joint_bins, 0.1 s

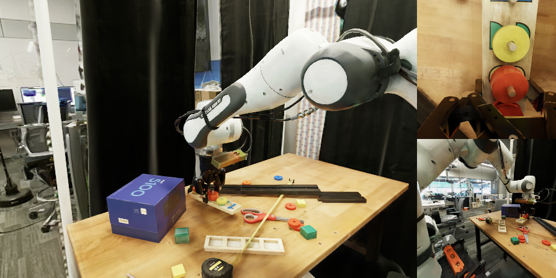R joints 3 44 -12 -81 11 124 -13, 720 -72 42, -2 -1 -100, -1 100 -1, 51. Camera 135 492 462, 70 -67 -24, -70 -72 -3

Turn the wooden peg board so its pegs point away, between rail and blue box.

128 129 128 129 128 128 128 35
